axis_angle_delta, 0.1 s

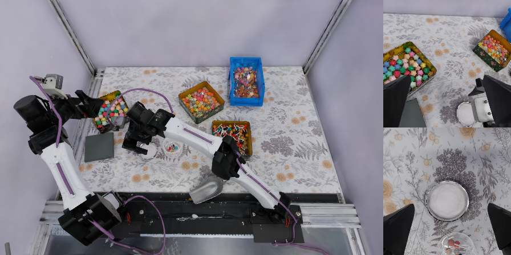R 270 240 105, 10 62 -78, 99 -9 5, 98. L 318 377 323, 93 -29 -22, -23 -94 26, 98. Camera -157 3 960, 50 2 -87, 1 -100 -2

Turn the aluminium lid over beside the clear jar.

right position: -0.2 -0.3 -1.7; rotation: -0.92 0.40 0.00 2.2; gripper: 9.8
left position: 0.0 0.0 0.0; rotation: -0.93 0.29 0.22 0.1
